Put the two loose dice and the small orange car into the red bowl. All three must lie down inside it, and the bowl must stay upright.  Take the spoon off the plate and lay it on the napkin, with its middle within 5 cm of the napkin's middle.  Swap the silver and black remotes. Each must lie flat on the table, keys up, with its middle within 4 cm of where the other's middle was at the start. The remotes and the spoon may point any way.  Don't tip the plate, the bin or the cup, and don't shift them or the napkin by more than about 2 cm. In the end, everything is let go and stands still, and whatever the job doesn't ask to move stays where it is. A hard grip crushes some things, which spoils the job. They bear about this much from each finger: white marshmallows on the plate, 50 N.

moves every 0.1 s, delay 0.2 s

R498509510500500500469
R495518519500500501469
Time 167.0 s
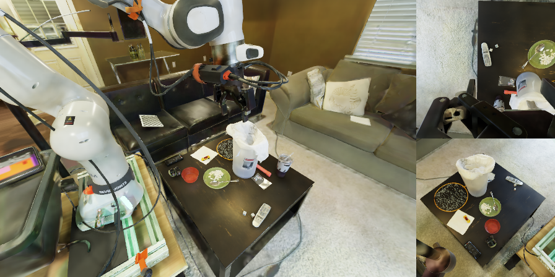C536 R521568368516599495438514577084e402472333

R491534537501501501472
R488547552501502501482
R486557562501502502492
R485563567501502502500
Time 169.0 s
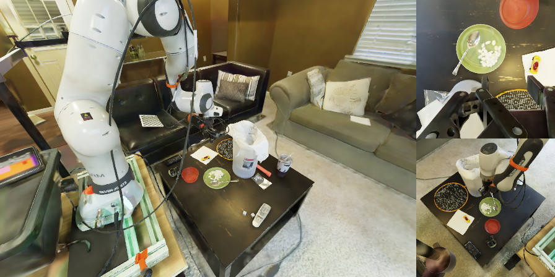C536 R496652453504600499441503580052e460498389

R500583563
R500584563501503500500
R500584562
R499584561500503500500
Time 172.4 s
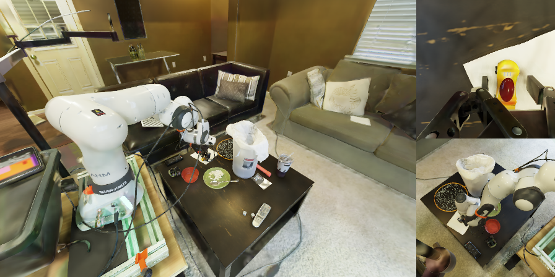C536 R488724493502600502450499586052e456580412

R504500500
R503501500500501498460
R502501500500501499460
R501501500500501500460
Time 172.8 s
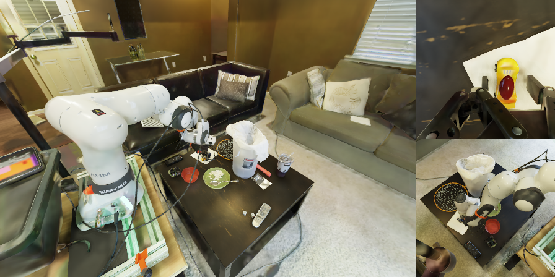C536 R489724493503600502451500587051e455580412

R501501500500500500462
R501500500500500500471
R501500500500500500472
R499486496500500500472
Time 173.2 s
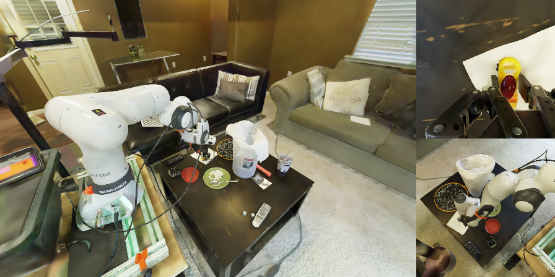C536 R489724493503600502451500587028e455580412

R497473493500500500472
R489447478500496500490
R481422463499491501490
R468419439497483501490e511369511
R455424414495476502490e507368503
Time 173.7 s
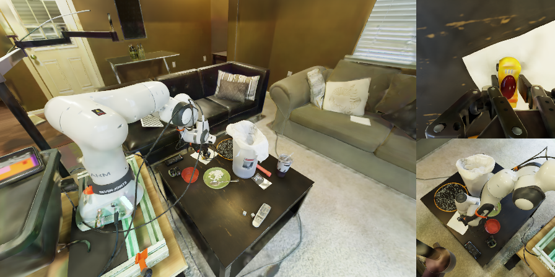C536 R490719494505600506450497587028e456570414

R438452384491471503490
R424479362490467504490
R418497355490466505490
R420502361491467505490
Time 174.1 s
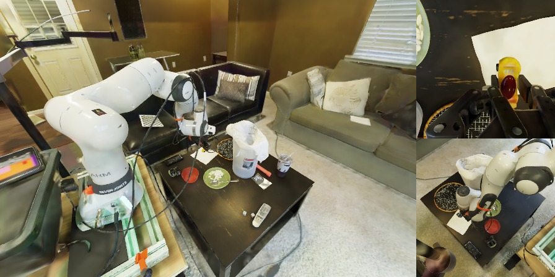C536 R489701490508599511436497577028e458550416

R435497393494471504490
R452489426497475502490
R467488455499481502490
R475490472500487501490
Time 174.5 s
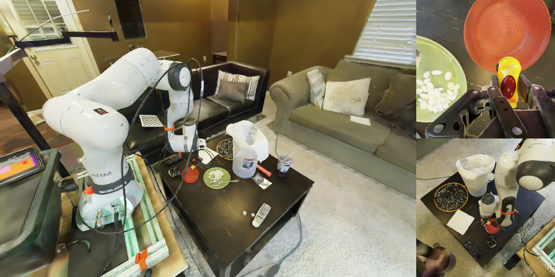C536 R470708451503600504415501553028e456542417

R482489484500491502490
R487489491500494502490
R489489494501495502490
R489489495501496502490
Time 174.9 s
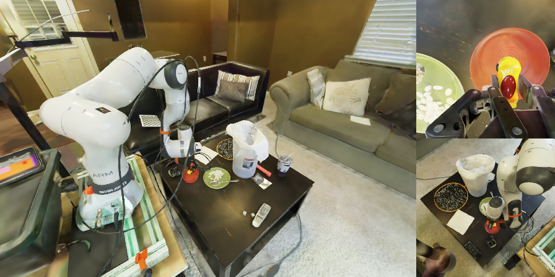C536 R466708446503600503411502546028e453541418

R489489495501496502490
R489489494501496502490
R490489494500497502490
R493490496
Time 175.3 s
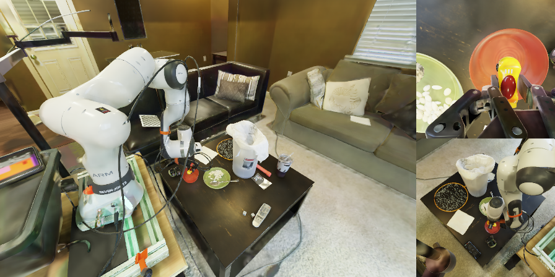C536 R465708445503600504411501545028e453541418

R496492498
R498495500
R499498500
hold
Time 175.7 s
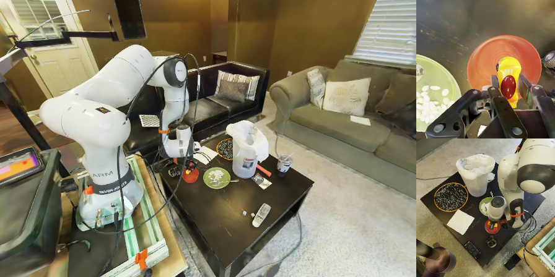C536 R464705444502600504410500543028e453539418

R499502501
R499503501
R500503501
R501503500
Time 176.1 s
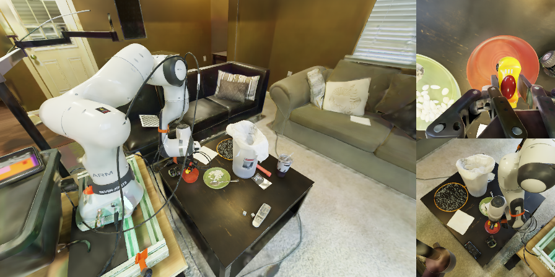C536 R463705444502600504410500543028e453538418

R502503500
R502503500
R501503500
R501502501
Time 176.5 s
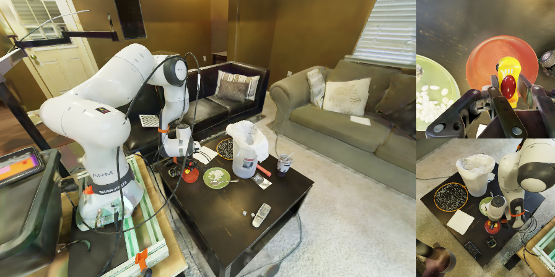C536 R463705444501600504410499543028e453538418

R500502502
R501502502
R501502502
R501502501
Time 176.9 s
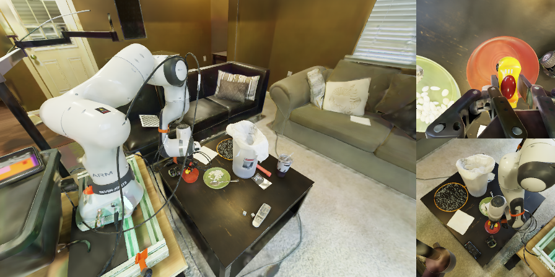C536 R463705444501600503410500543028e454538417

R500502500
R500502500
R500513500
R501524501
R501535501
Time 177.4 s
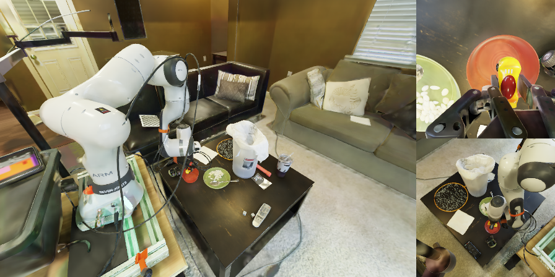C536 R464705444501600503410500543028e454539418

R501542501
R501541502
R501538503
R501529503
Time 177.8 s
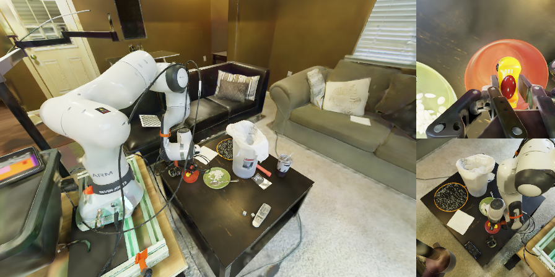C536 R464713443501600502409500542028e454546418

R501521503
R501512503
R501506504
R501502504
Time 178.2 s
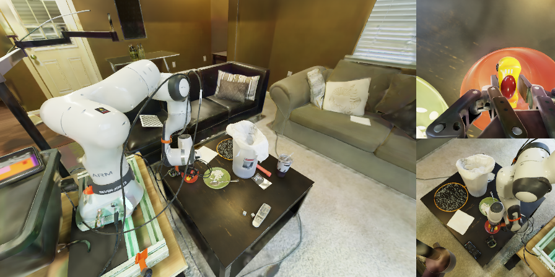C536 R463723443501600502409500542028e454554418

R501500503
R500500503
R500500502
R500500502
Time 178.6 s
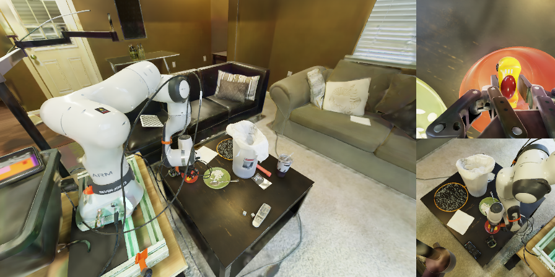C536 R464723443501600502409500542028e454556418

hold
hold
hold
hold
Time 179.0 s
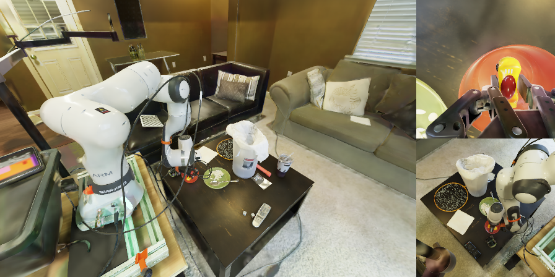C536 R464723444501600503410500544028e454556418

hold
hold
R500499499500500500514
R500498499500500500509
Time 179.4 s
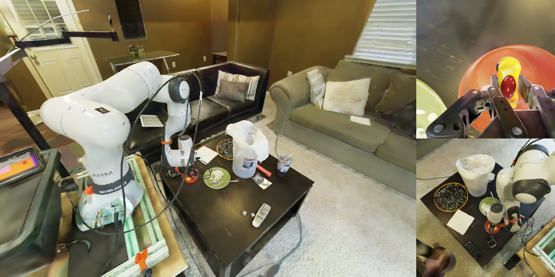C536 R464723444501600504410500543028e454556418

R498483497500500500509
R497468494
R505448491500502499500
R515431489499504498500
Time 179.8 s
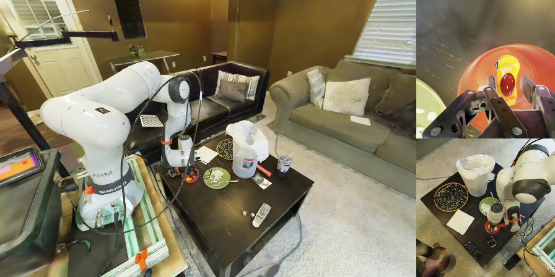C536 R463723444501600505410499543037e454555418

R544439488500515496500
R568453486501527495500
R584470481502536494500
R590484476503540494500
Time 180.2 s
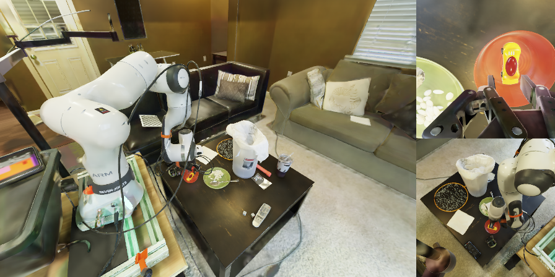C536 R470710444504600507413500550037e456545417

R591492476503541494500
R590496481504541494500
R589499486505541494500
R589504487505540494500
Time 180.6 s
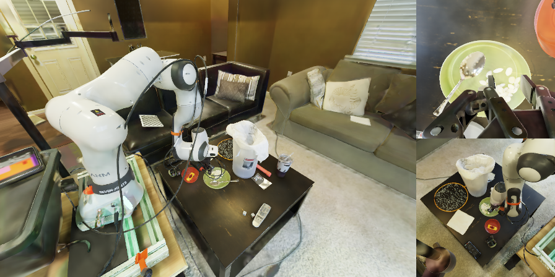C536 R502704437515599507443503582037e466541411

R579511489504536494500
R570517491503533495500
R550522495502523497500
R535524499501516498500
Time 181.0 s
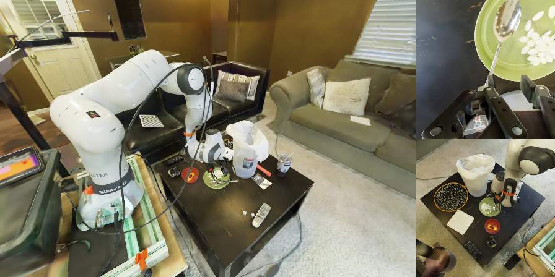C536 R524703433523597506473501596037e472544406

R520520501500509499500
R512514502500506500500
R507508502499504500500
R505504502
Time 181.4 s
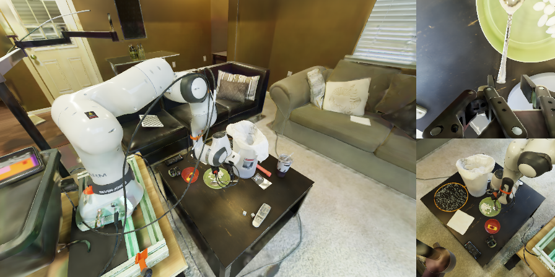C536 R534708432526596504487499599037e475550404

R505502501
R504502501
R503502500
R502502500
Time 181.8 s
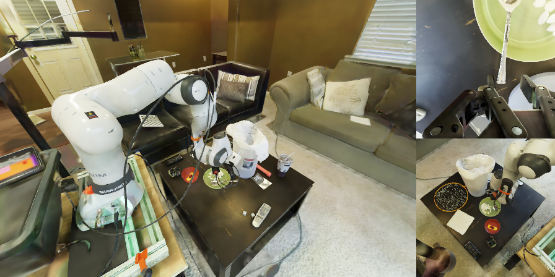C536 R535709433526596504489499599037e475552404

hold
hold
hold
hold
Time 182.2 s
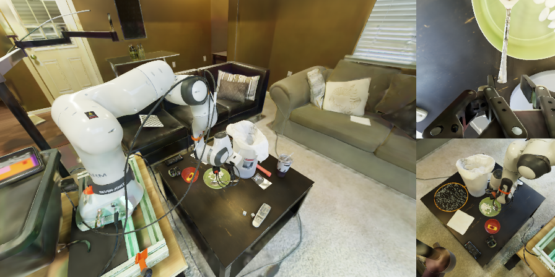C536 R536710433526596503491500600037e475553404

hold
hold
hold
hold
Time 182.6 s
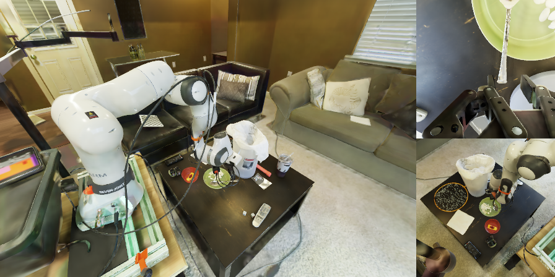C536 R536710433526596502491500600037e474553405

hold
R503510500
R506522501500501500500
R509530502
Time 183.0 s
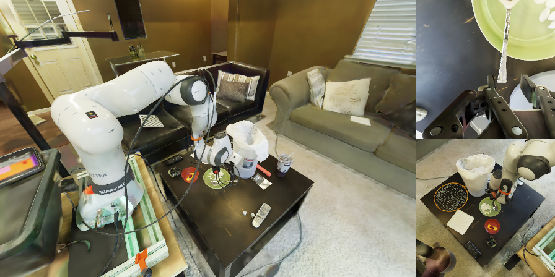C536 R536710433526596502490500600037e474554405

R512535503
R510531503
R509526502
R507516501
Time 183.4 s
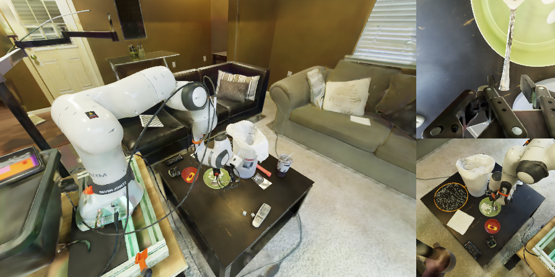C536 R537716433526596501491502600037e474559404

R506509501
R506504502
R505502502
R504502501
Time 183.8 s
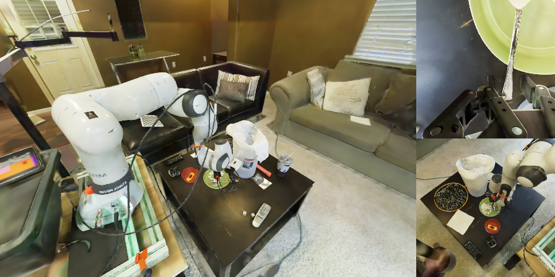C536 R538721433527596501490502600037e474565403

R502502500
R500502500502502501464
R498502501501501501464
R498501502501501501467
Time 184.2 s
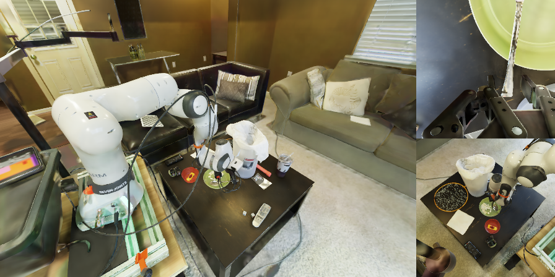C536 R539721433527596502491501600034e475566403

R498500502501500501477
R499499501500500500487
R499499500500500500487
R494484496500499500487
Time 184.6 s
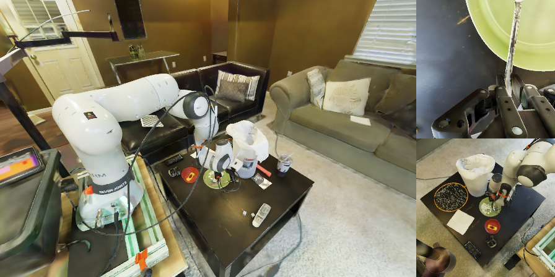C536 R539722433526596502492500600014e475566402

R488469492
R476449496500508501490
R464431501500517502490
R454439526500528503490
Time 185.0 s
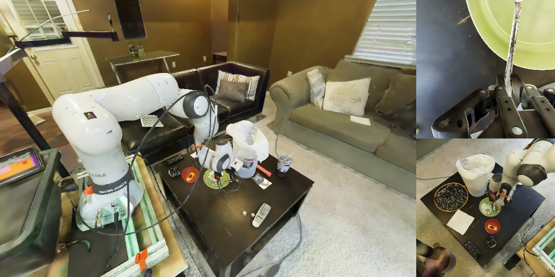C536 R538719432527596503494499600014e474562404

R447453546500536504490
R442470556499541504490
R443481559499543503490
R448488558499544502490
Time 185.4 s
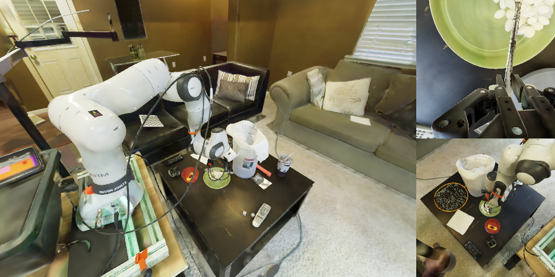C536 R528708443522597499520497598014e466551411

R455492559499545501490
R461496560500545500490
R464500562500545499490
R469512560500541499490
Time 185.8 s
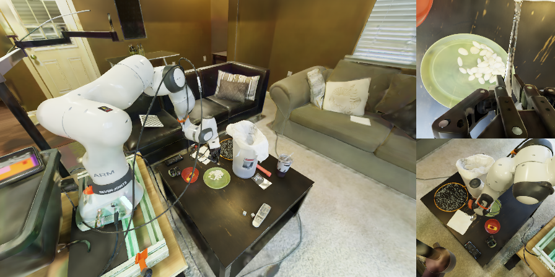C536 R508704463513599490560500580014e449550420

R474522559500537498490
R484536545500525497490
R493547533499514496490
R502549519499507496490
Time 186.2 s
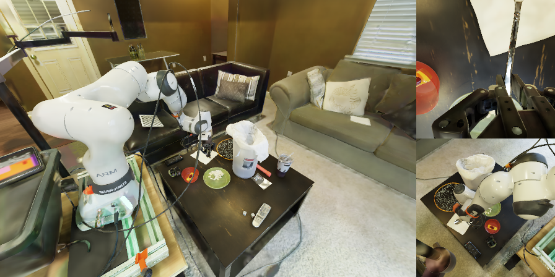C536 R495706481505599487587502550014e441558423

R507547511500503496490
R508536507500502496490
R507526504500501497490
R507513505500501497490
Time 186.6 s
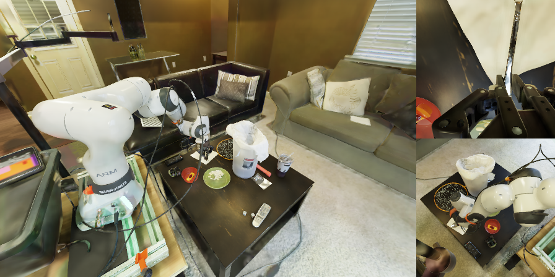C536 R491720485504599485591502542014e441575420

R507504506500501497490
R508499505500501496490
R508497504499501496490
R508497502499501496490
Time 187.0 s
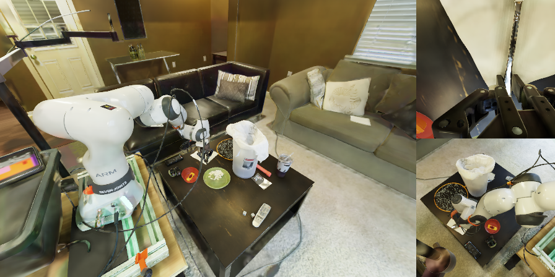C536 R491724486504599486591502542014e442582417

R507498501499500497490e503501498
R504500500
hold
hold
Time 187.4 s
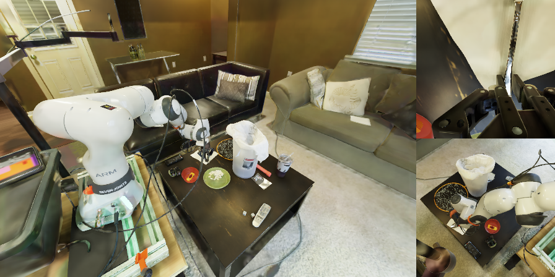C536 R493723487507599486591500542014e442582417

R498501500
hold
hold
hold
